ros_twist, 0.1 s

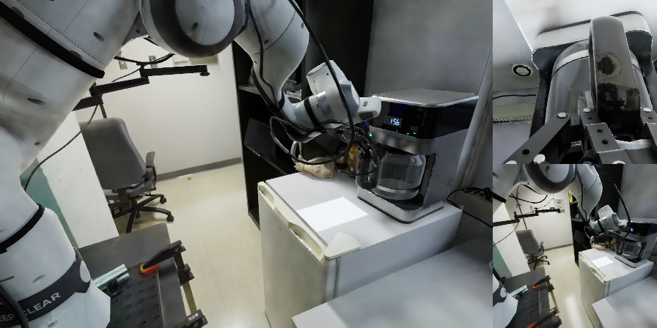R 826 109 178, 54 -13 -83, 22 98 -1, 31. Camera 216 -391 510, 32 85 -41, 92 -39 -8

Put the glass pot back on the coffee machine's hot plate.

twist: {linear: {x: 0.032, y: 0.001, z: -0.004}, angular: {x: -0.05, y: 0.01, z: 0.00}}
gripper: {position: 0.000}
